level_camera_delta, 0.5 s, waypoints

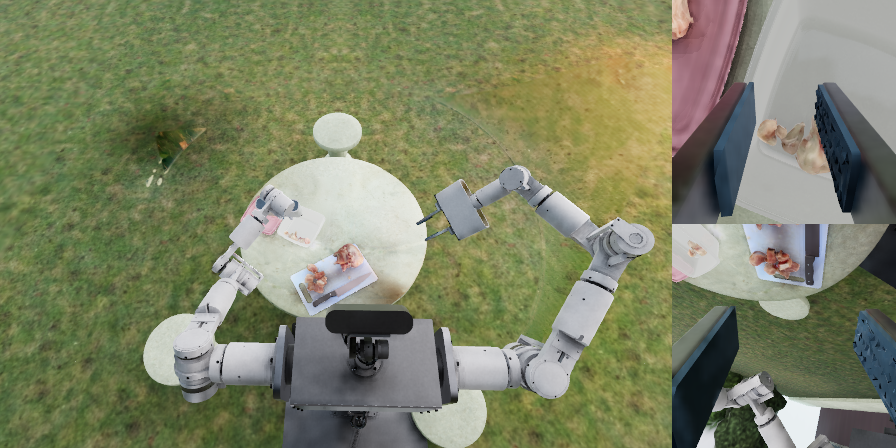R 269 1011 550, -68 72 -11, 40 24 -89, 51. L -229 1252 751, 5 96 28, 99 -2 -10, 27. Camera 1355, -2 87 50, 100 2 0

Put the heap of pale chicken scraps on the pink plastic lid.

R500500500500500500499 L525562470490511503501
